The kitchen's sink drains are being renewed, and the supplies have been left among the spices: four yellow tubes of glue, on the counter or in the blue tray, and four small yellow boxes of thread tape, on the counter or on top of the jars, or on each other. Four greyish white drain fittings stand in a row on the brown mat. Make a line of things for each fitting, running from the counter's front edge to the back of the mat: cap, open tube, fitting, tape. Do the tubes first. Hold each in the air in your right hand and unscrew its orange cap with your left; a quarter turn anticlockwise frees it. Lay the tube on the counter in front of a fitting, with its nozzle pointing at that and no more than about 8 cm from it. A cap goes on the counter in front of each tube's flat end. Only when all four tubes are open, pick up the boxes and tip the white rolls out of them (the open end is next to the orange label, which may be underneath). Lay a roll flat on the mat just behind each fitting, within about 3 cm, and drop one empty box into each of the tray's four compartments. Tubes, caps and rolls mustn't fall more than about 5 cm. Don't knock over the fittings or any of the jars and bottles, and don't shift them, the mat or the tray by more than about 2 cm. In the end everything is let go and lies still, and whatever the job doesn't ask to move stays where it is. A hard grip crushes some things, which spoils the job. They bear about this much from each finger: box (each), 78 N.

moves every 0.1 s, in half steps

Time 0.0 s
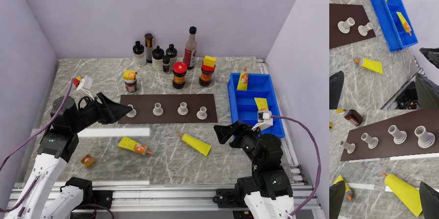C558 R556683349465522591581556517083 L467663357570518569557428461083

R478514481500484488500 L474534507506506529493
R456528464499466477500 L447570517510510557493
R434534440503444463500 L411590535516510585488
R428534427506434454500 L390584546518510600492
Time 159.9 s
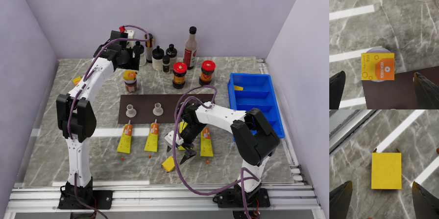C558 R510720332441554440429500570067 L459692433512569571599501483080

R502486485 L497512492493504500500
R502486485 L498510497494504499500
R502486485 L498508497494504499500
R503488486 L498508497
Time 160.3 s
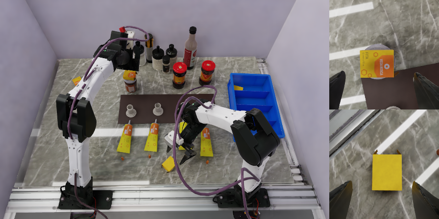C558 R510720331441553439429500570067 L459693432513571570598500482080

R504490488 L497506499
R505496492
R504500495 L501496502
L501494502
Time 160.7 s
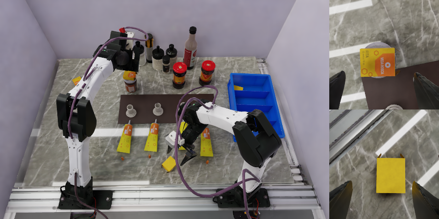C558 R510718330440551438428501570067 L459694432513572568598500481080

L501496502
hold
hold
R481528512505500504500 L501508509504498500500
R463556521510502508500 L500518519506498498500
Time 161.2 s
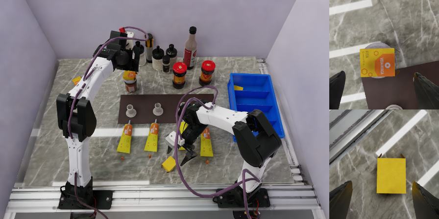C558 R510719330440551438428499569067 L459694432514571569598500481080

R464572518509500506500 L501538523508496497500
R471580511503500501500 L500558526506494498500
R483568511 L497576518
R490556506498502497500 L498574515
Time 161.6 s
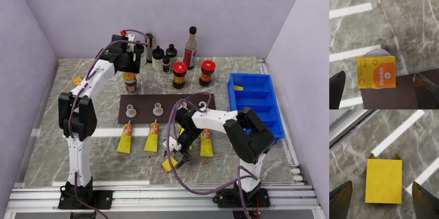C558 R507728330440552438427497568067 L460700434514570570598499481080

R494542506 L495568508498496501500
R497536502495502496500 L495562503498496501500
R498528501495502496500 L494546502
R498522501495502496500 L494536499
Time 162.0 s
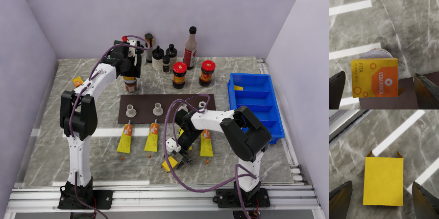C558 R507731330441552438427497568067 L460706434514571569598499481080

R497518502495502496500 L494522502
R497518502 L495516503
R497518502 L494518502
R497516502 L494518499
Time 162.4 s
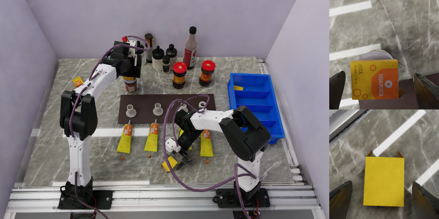C558 R507732330441551438427499568067 L460707435514571569598499481080

R497514502 L494518499
R498508504 L494514499
R496502505 L496504500
R498500504
